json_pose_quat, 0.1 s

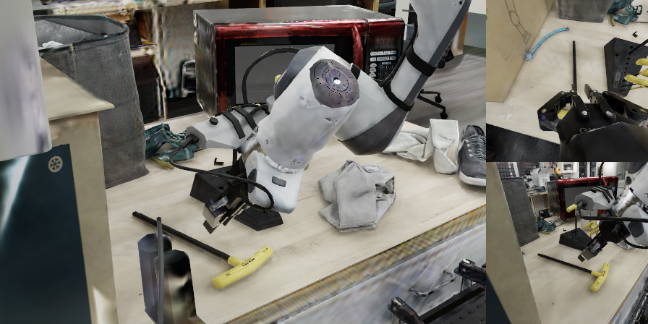R 410 313 71, 60 13 -79, 21 -98 1, 29. Camera -276 772 533, 74 -55 -40, -60 -80 0
{"arm": {"position": [0.410, 0.313, 0.071], "rotation": [0.031, -0.940, -0.103, -0.323], "gripper": 0.029}}

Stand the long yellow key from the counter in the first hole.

{"arm": {"position": [0.412, 0.314, 0.069], "rotation": [0.032, -0.941, -0.100, -0.322]}}
